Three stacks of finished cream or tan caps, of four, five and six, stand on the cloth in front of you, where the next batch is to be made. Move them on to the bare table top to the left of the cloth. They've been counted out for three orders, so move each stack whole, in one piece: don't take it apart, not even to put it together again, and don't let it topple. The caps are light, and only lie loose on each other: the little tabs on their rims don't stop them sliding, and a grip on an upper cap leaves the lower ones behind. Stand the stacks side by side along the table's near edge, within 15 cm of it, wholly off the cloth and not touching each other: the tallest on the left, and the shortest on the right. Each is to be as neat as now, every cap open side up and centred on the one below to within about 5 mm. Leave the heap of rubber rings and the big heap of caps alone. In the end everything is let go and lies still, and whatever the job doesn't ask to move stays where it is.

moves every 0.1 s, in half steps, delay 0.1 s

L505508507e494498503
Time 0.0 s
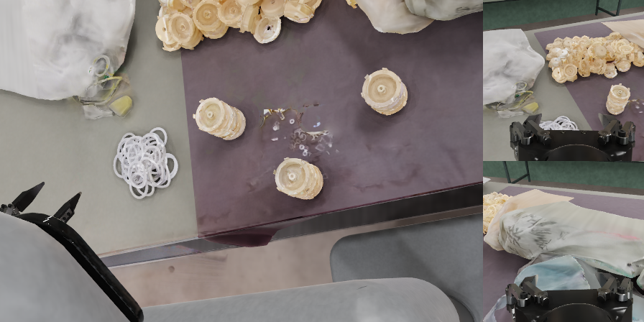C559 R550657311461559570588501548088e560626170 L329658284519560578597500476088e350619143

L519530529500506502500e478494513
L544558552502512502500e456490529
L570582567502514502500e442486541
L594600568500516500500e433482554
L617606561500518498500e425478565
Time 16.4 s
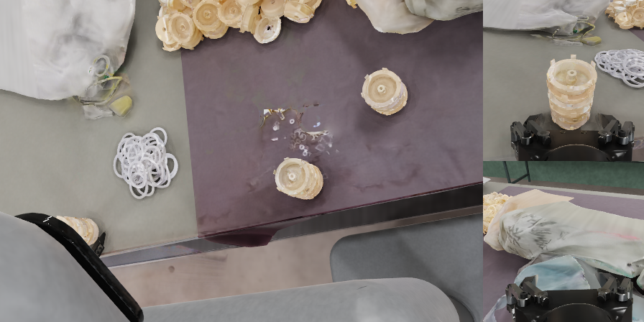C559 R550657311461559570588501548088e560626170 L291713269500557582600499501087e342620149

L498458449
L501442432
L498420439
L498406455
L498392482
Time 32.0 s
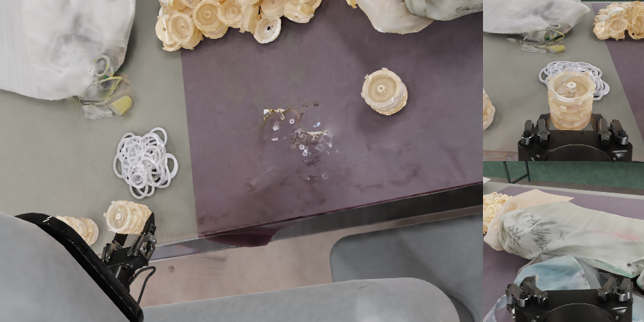C559 R550657311461559570588501548088e560626170 L328709276484557581598499520058e348610143

L470504494500496500500
L472502494500494500500
L482502496
L482504496
L480506495
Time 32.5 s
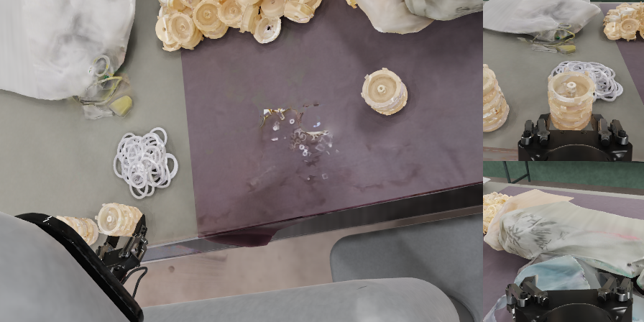C559 R550657311461559570588501548088e560626170 L322710275481557580597499523058e348611143

L480506495
L484504496
L486504496
L486504498
L488504498
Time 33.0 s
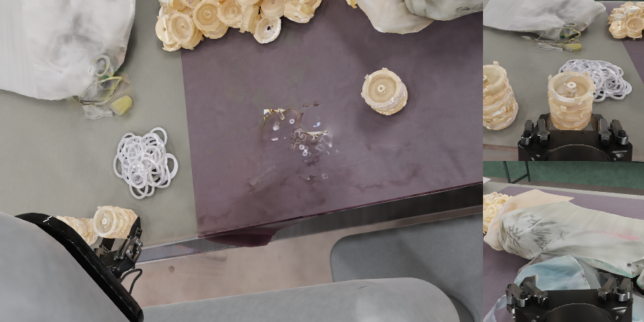C559 R550657311461559570588501548088e560626170 L318711274481557580597499523058e348611143

L488502498
L490502499
L490502499
L490504497
L490504497
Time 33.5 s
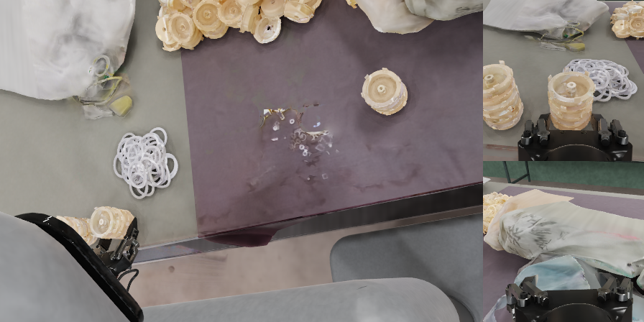C559 R550657311461559570588501548088e560626170 L316711274481557580597500523058e347612144

L494506499
L498508500
L498512498
L498514498
L498512498
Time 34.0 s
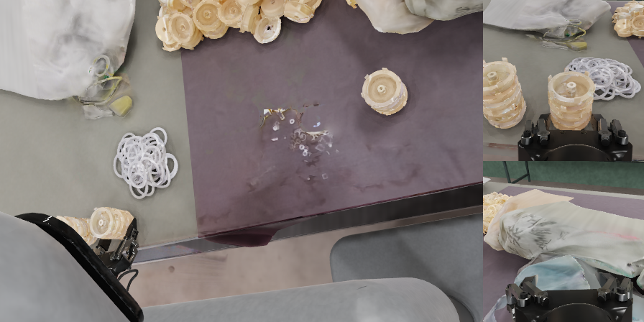C559 R550657311461559570588501548088e560626170 L315713274481557580597499523058e346612144

L498508498
L499506496
L501506496
L501506494
L501506494
L501506496
L501506496
L501506496
L501506496
L501504496498500500530
L501502496498500500530
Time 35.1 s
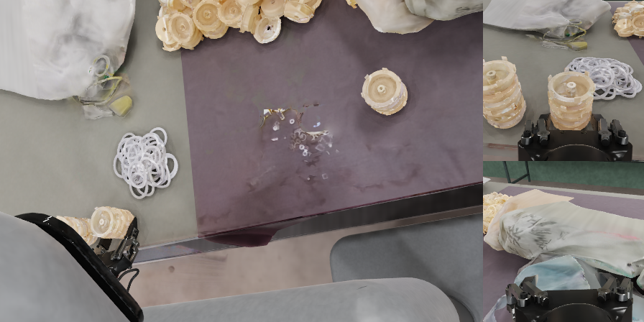C559 R550657311461559570588501548088e560626170 L315713274481557580597499523062e346613145

L500496498500500500522
L500496500500500500506
L504484486
L508472473
L515450445
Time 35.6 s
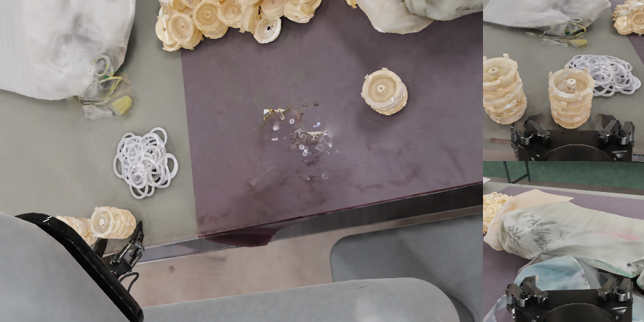C559 R550657311461559570588501548088e560626170 L315712271481557580597499523087e348610143

L523432428
L538416452500512502500
L552402485500522502500
L557398511502526502500e566468476
L558402522502526500500e566494474
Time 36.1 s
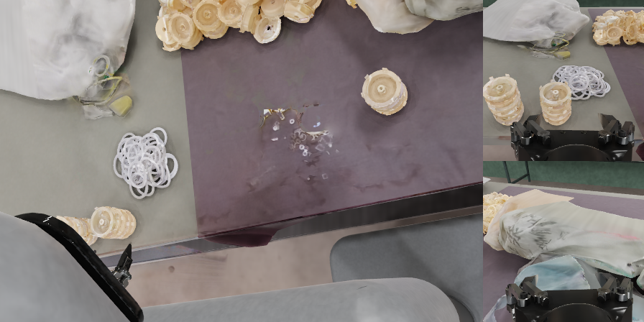C559 R550657311461559570588501548088e560626170 L325694261490558581599499513087e362594136

L539418527504516502500
L528442520502510502500
L519472508e526518489
L505488505e521526491
L499490506
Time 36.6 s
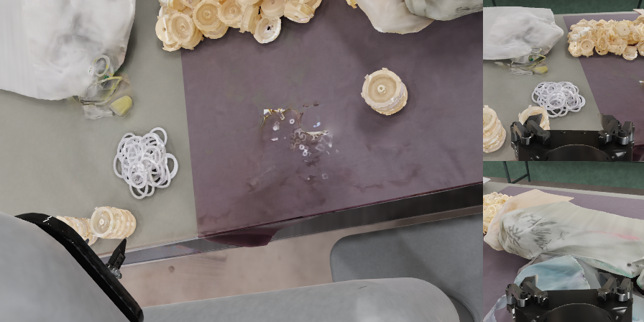C559 R550657311461559570588501548088e560626170 L333681264499558581600499502087e371594132

L501494504
L502496502
L502496502
L502496502
hold
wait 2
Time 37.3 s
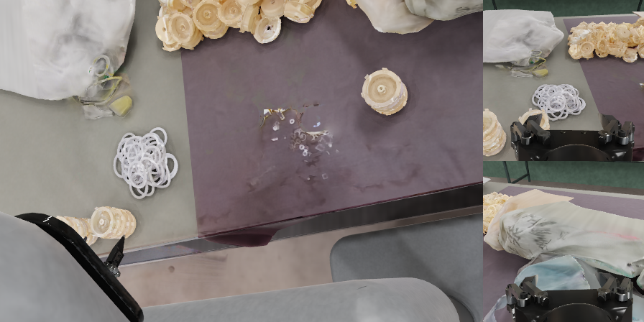C559 R550657311461559570588501548088e560626170 L333680265499557582600499502087e371596132

hold
L501500504e496502501
L506502515502504500500e483502506
L516506530502508500500e462504511
L524510545502510498500e443506521
L535512559502514496500e426508529
L548514569502518496500e412510541
L557516576502520496500e403510552
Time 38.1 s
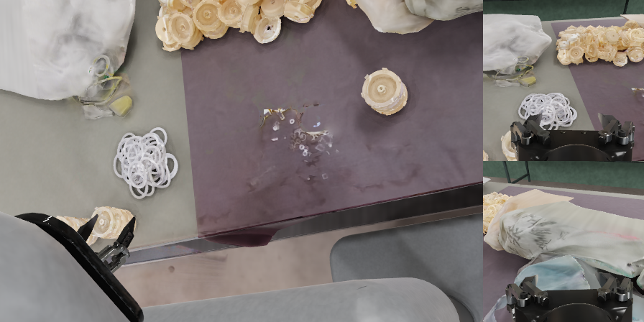C559 R550657311461559570588501548088e560626170 L339681276507555583600498493087e359597138

L568518581502522496500e397512565
L582518583502524496500e393514581
L594520583502524496500e393514595
L607520580502526496500e395514612
L618522574501528496500e401514624
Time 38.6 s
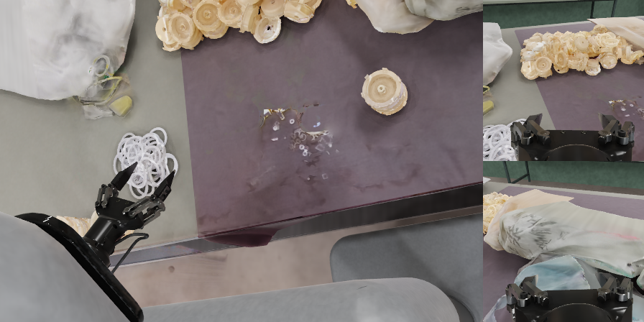C559 R550657311461559570588501548088e560626170 L362686299527552581595496471087e331601161

L623522564499528496500e412512636
L630522555498530498500e425510648
L634524543500530500500e440510654
L633524533500528500500e456508658
L632526521498528502500e470506657
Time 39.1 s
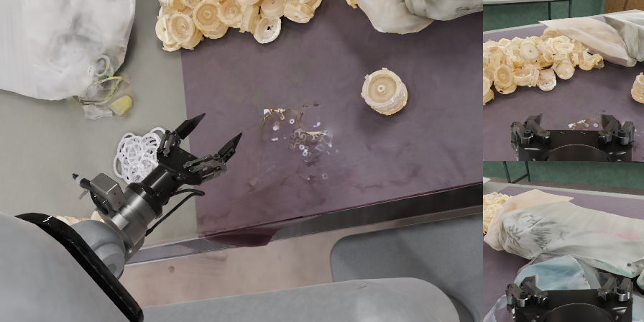C559 R550657311461559570588501548088e560626170 L391690312545552573586495450087e314603193

L630526511498528502500e486506656
L621526499498526504500e499502651
L610526492497524506500e512498641
L602522487497522506500e522500630
L591522483499520506500e527498616
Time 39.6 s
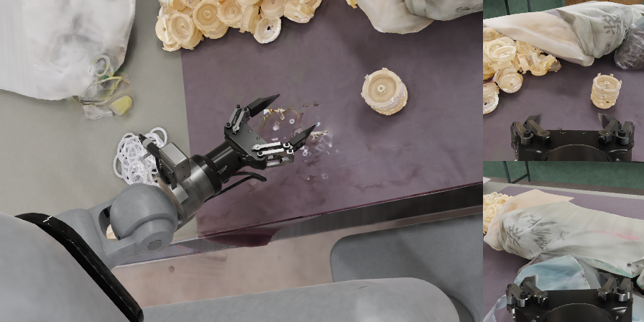C559 R550657311461559570588501548088e560626170 L422696313559554560573496432087e312604230

L579520482499518504500e531498601
L563520480499516504500e530498582
L548516484499512504500e528498564
L534512486499508504500e522498547
L519508492e515498528
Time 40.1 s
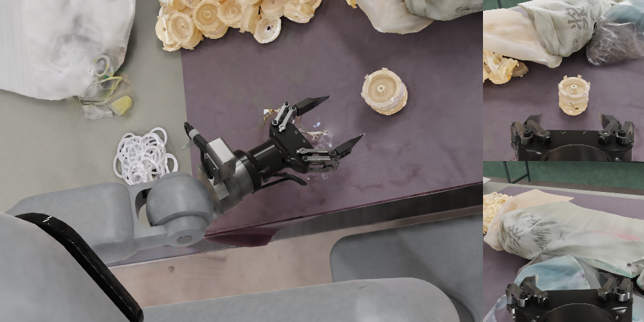C559 R550657311461559570588501548088e560626170 L439699309564556552563499422087e318604252

L506504497e507500511
hold
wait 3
L507510505
L517516510
L513512510
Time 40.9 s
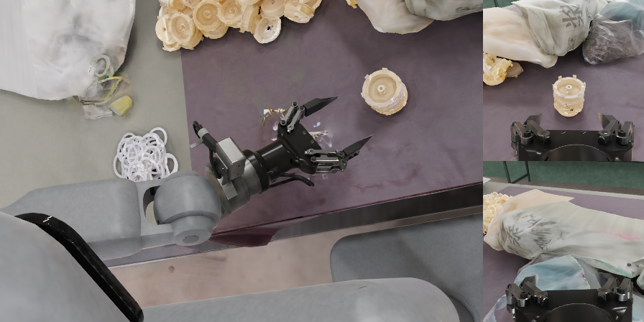C559 R550657311461559570588501548088e560626170 L443702309565557551562499422087e321604258

L513512512
L516516514
L518518516e525502540
L516516514e525498538
L512516514
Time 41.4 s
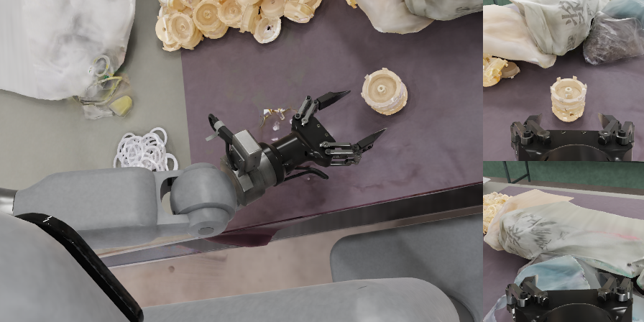C559 R550657311461559570588501548088e560626170 L447704312565557551562499422087e325606264

L505510509
L507508507
L511510509
L511510509e521496527
L509510509e521492525
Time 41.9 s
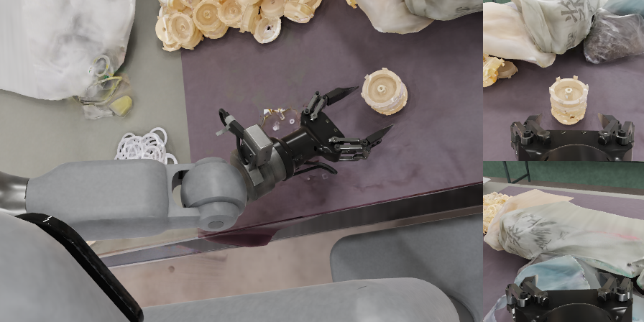C559 R550657311461559570588501548088e560626170 L449707314565557551562499422087e329607269

L507510509
L505510509
L505508509
L507506507
L507506507e518494518
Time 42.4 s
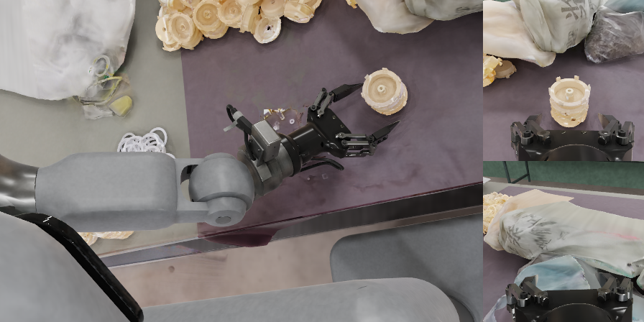C559 R550657311461559570588501548088e560626170 L451709316565557551562499422087e332607274

L507506507e520490521
L501506506
L501506506
L503506506
L505506505
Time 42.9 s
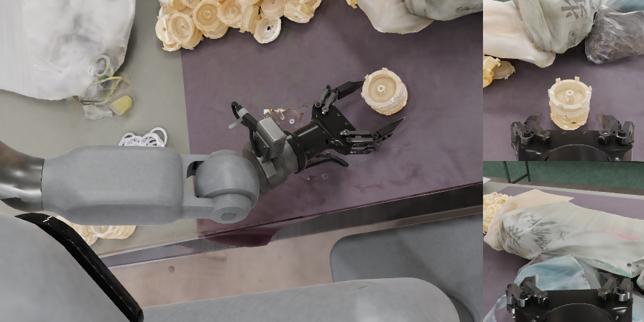C559 R550657311461559570588501548088e560626170 L452710317565557551562499422087e335606277

L507506507
L507506507e518494516
L507506507e520492519
L503506504
L499504504
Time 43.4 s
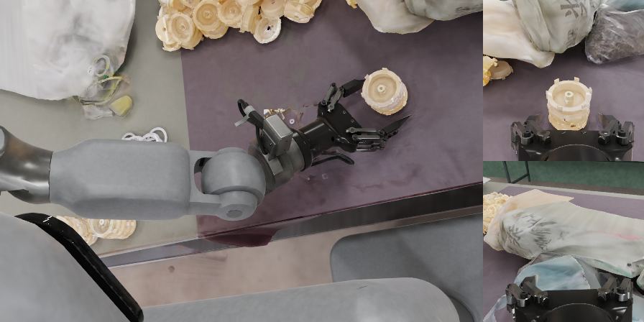C559 R550657311461559570588501548088e560626170 L454711318565557551562499422087e338606279

L498502504
hold
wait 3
L500502500500502500466
L500502500500502500466
L500500500500500500476
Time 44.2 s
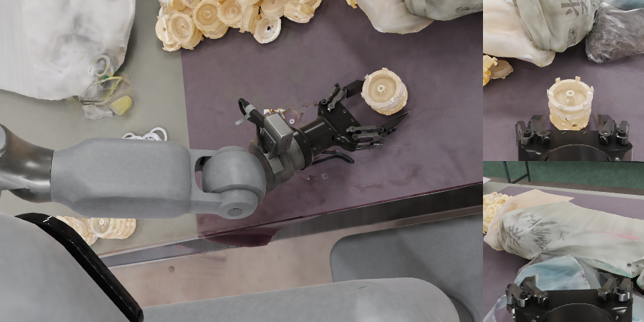C559 R550657311461559570588501548088e560626170 L454712318565557551562499422069e338606280

L502498500500500500493
hold
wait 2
L502490500500500500506
L500480500
L500460500
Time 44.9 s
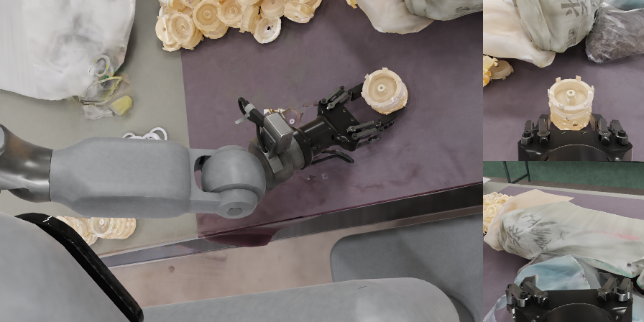C559 R550657311461559570588501548088e560626170 L454711318565557550562499422058e338605279

L500448500
L502454500
L500468500
L500484500
L500492502
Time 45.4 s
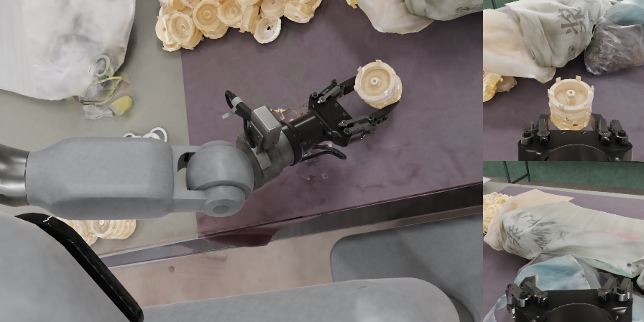C559 R550657311461559570588501548088e560626170 L454701318565557551562499422058e336599277

hold
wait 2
L488502496
L481502493
L473504490
L471502488
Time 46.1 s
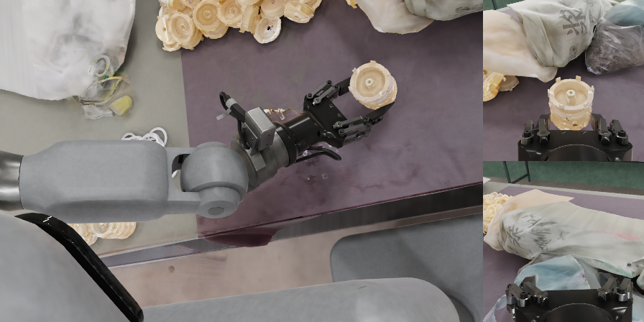C559 R550657311461559570588501548088e560626170 L451701317565557551562499421058e333598274

L471504488
L471504488
L471504488
L479502493
L481502493
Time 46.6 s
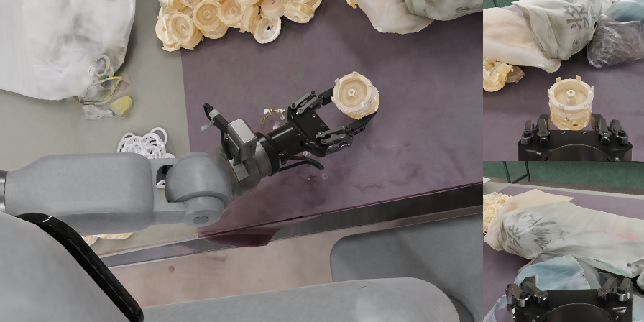C559 R550657311461559570588501548088e560626170 L445702315565557551562499422058e329597269

L477502491
L471504488
L471502488
L471502488
L471504488
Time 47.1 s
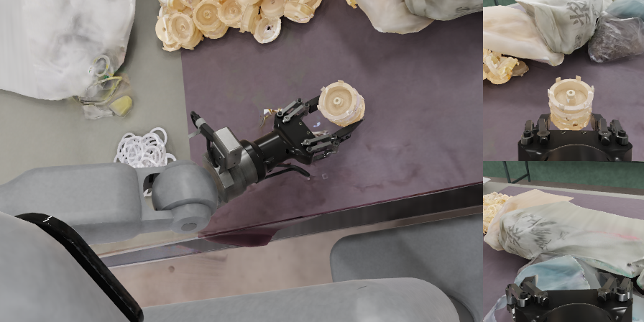C559 R550657311461559570588501548088e560626170 L439702313565557551562499421058e325596263

L473504490
L473502490
L471502490
L471504488
L471504488
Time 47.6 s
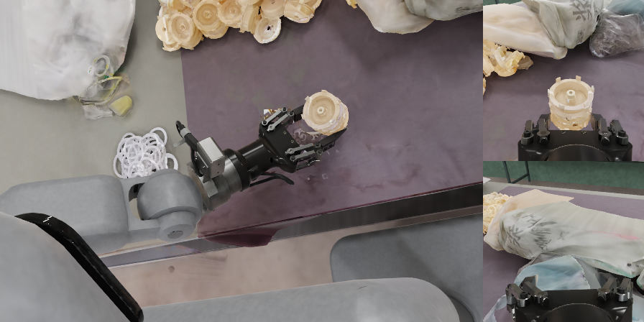C559 R550657311461559570588501548088e560626170 L431703310565557551562499421058e321594256

L471502488
L471502490
L473502490
L473504490
L471504492500496500500
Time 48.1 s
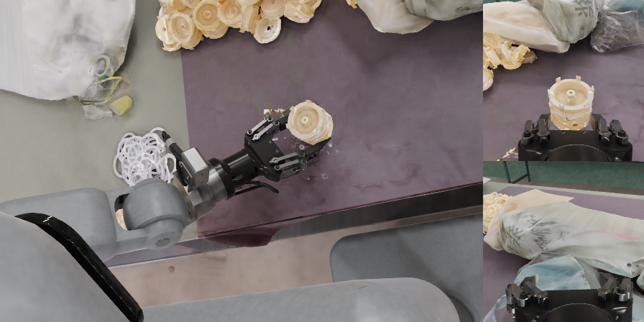C559 R550657311461559570588501548088e560626170 L425703307565557550562499421058e318593249

L469504492
L471502490500496500500
L471502490500494500500
L473502489
L475504489500496500500
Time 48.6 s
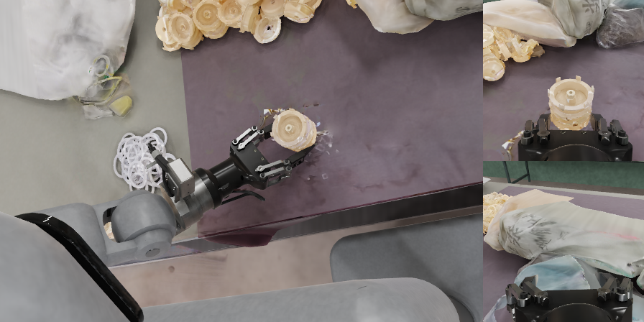C559 R550657311461559570588501548088e560626170 L418704305563557553565499424058e314593240

L473504490500492500500
L471502488500490500500
L471502488500490500500
L471504490500488500500
L471504490500488500500
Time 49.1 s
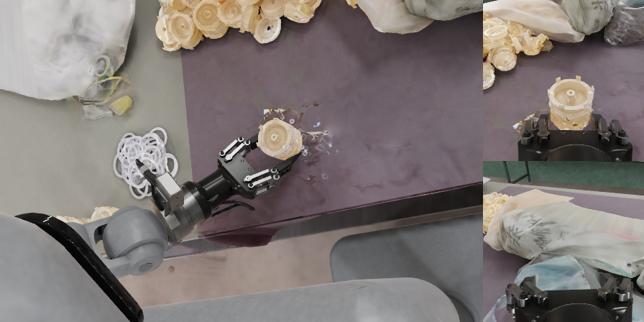C559 R550657311461559570588501548088e560626170 L411704303559557557570499429058e312594230

L473502489500490500500
L475502489500490500500
L475502489500488500500
L473502489500488500500
L473502490500488500500
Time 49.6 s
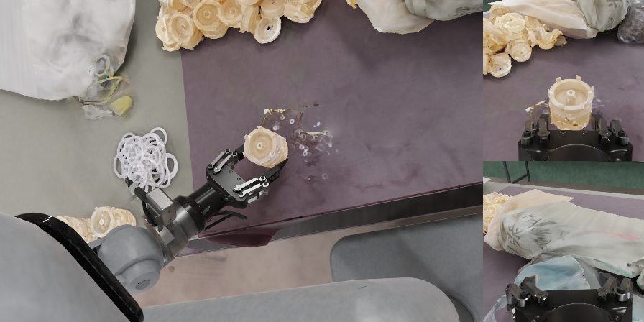C559 R550657311461559570588501548088e560626170 L404705300553557563577500436058e311598216

L473502490500486500500
L473502490500486498500e522582347
L477498491500488498500e528574360
L464496495500482498500
L473500490500486500500
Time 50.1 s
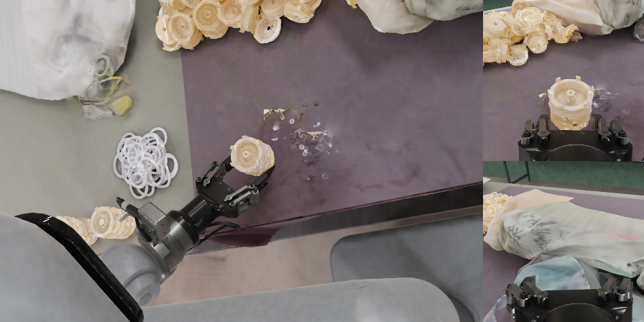C559 R550657311461559570588501548088e560626170 L397706298545557568584500445058e314610190

L473504489500486500500
L471502490500486500500
L471504488500486500500
L477502491500488500500
L479502489500488500500
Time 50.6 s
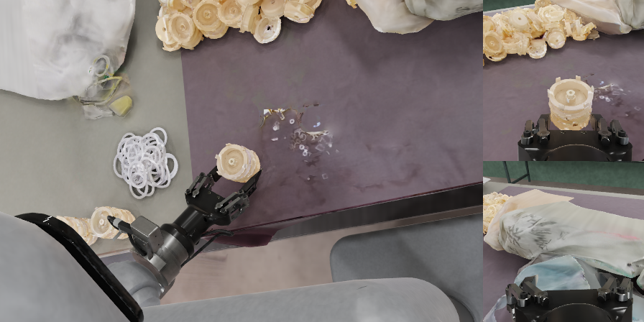C559 R550657311461559570588501548088e560626170 L390706295536557574590499457058e319613177

L475502491500486500500
L473504489500486500500
L473502489500486500500
L471502488500486500500
L481502492500490500500
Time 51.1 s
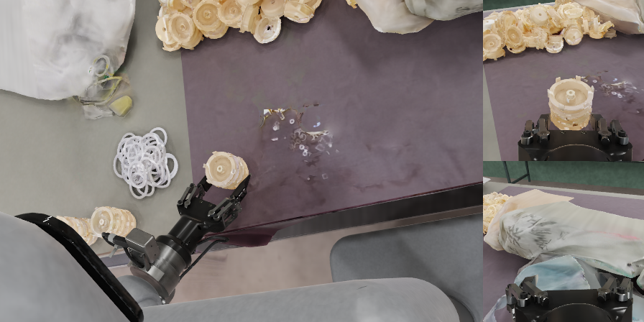C559 R550657311461559570588501548088e560626170 L384707293528557577594499467058e323613170

L481502492500488500500
L475502491500486500500
L473504487500486500500
L473504487500486500500
L473502489500486500500
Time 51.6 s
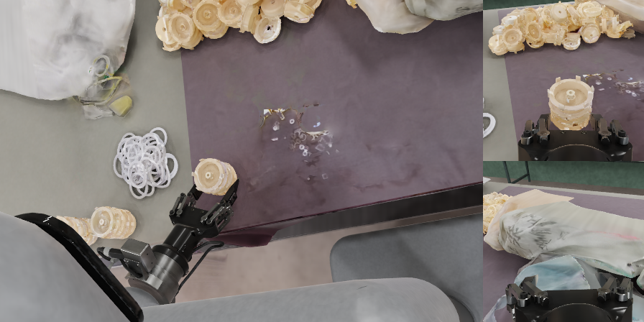C559 R550657311461559570588501548088e560626170 L377707291518557580598500478058e327613164

L481502492500490500500e505494491
L479502491500490500500e505492493
L475502489498488500500
L471502488500486500500
L473502489500486500500
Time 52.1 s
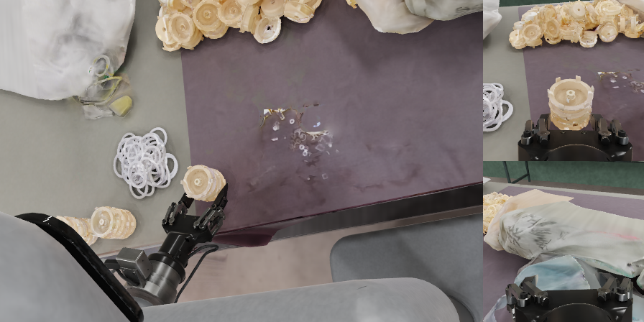C559 R550657311461559570588501548088e560626170 L371708289510557582599500489057e330613160

L473506487498486500500
L477506487498488500500
L477504487500488500500
L475504487500488498500
L473504487500488500500
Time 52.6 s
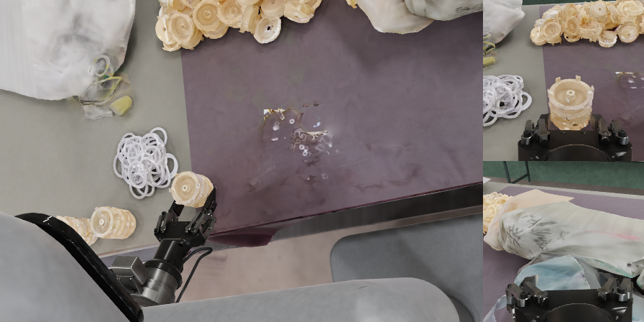C559 R550657311461559570588501548088e560626170 L364708287500557582600500500057e333613156

L469504488500488500500
L469504488500488500500
L470506486498488500500
L475504489498490500500
L475504489500492502500
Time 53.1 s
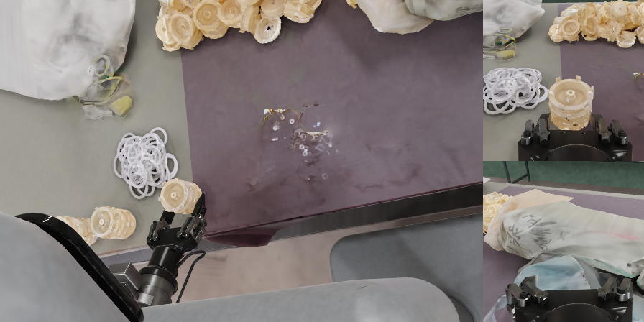C559 R550657311461559570588501548088e560626170 L358708284492557582600499510057e337613152

L473504489500490502500
L470506486500490500500
L470504486500490500500
L468506486498490502500
L471504488498490500500e502494498
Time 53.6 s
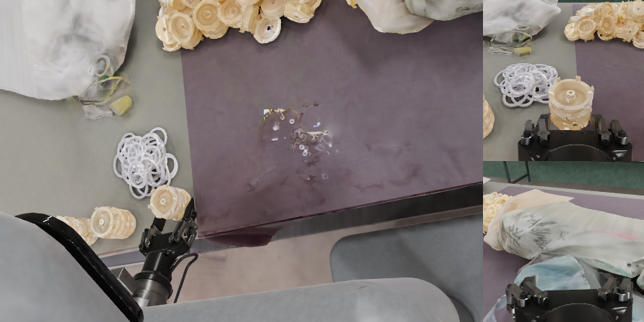C559 R550657311461559570588501548088e560626170 L351709282486557581598499518057e340612150

L475504489500492500500
L481504492
L481506492
L481506492
L481506490
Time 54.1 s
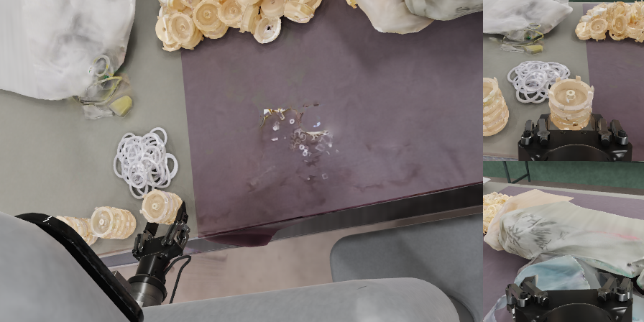C559 R550657311461559570588501548088e560626170 L346710280482557580598499522057e340611149

L483506492
L485504492500498500500
L485504492
L487506492
L487506494
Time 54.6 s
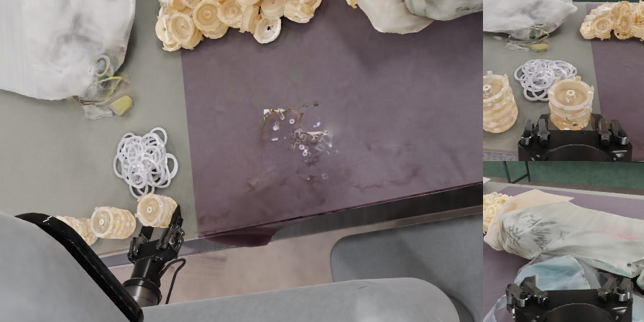C559 R550657311461559570588501548088e560626170 L343710279482557581597499522057e341610148

L489504495
L489504493
L489504493
L489504495
L493506495
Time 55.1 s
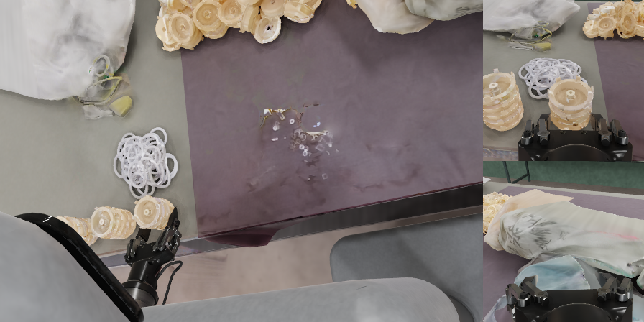C559 R550657311461559570588501548088e560626170 L341711278482557580597499523057e341610148

L495510495
L499512496
L498512498
L498510500
L498508500
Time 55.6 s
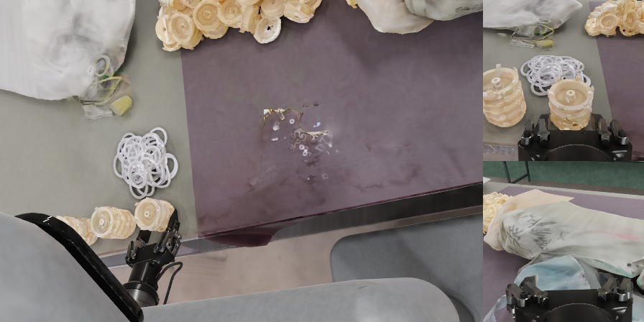C559 R550657311461559570588501548088e560626170 L339713277482557580597499523057e341610148

L500504500
L500504498
L501504496
L501504496
L500504498
L498504498
L498504498
L501504496
L501502496498498500531
L498500498498498500531
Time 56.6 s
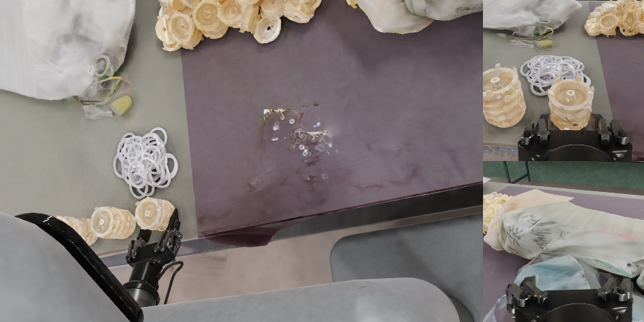C559 R550657311461559570588501548088e560626170 L340713277482557580597499523061e341611149

L500494500500500500522
L500492502502500500506
L505484489
L507476477
L513456449
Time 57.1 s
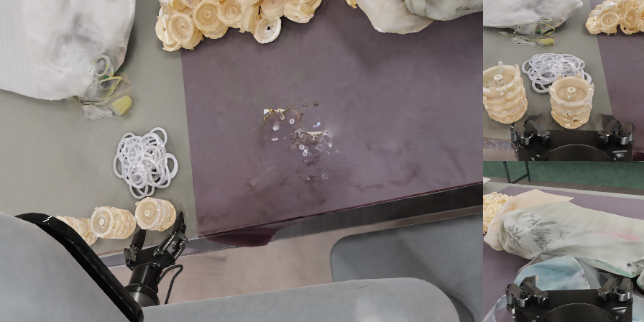C559 R550657311461559570588501548088e560626170 L340712274481557580597499523087e345605146

L517440428
L519436416
L517436417e619404453
L512452439e614438458
L503464458
